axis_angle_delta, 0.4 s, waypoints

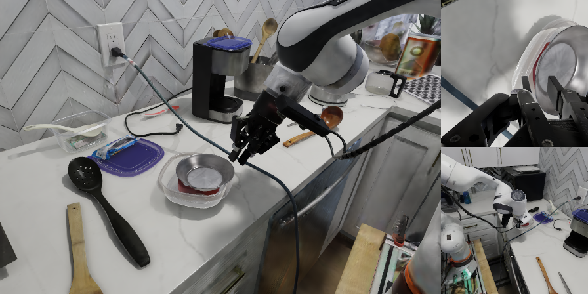R 434 19 91, 26 44 -86, 47 72 51, 25. Camera 159 509 468, 47 -70 -53, -81 -58 6

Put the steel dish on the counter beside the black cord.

position: 1.1 0.5 -1.8; rotation: -0.91 -0.30 -0.28 1.2; gripper: 2.5
